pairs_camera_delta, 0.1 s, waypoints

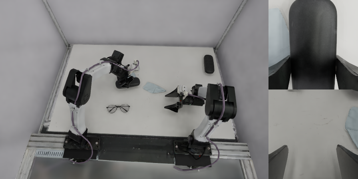R 194 69 981, -98 -7 20, 16 -86 48, 73. L -43 -48 1070, 61 33 72, 20 81 -54, 63. Camera 960, -2 -49 -87

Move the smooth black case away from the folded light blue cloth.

R: position x=-1 y=+4 z=+1 rotation rx=-1.0 ry=+0.0 rz=-0.1 grip=+1 | L: position x=-42 y=-45 z=-4 rotation rx=+2.9 ry=-4.5 rz=-9.7 grip=-41
